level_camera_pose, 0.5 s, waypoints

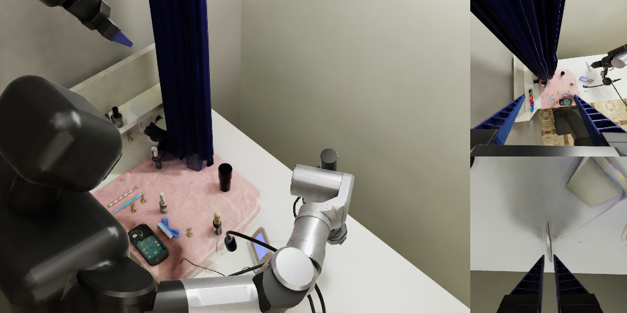R 213 1164 706, 9 99 10, -75 0 66, 20. L -235 669 885, 47 81 35, 59 0 -81, 103. Camera 1208, 0 77 64, 100 0 0
R553791427509599510425500566020 L441667471547581535559500419103

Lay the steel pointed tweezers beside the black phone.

R553799427508599510423500563021
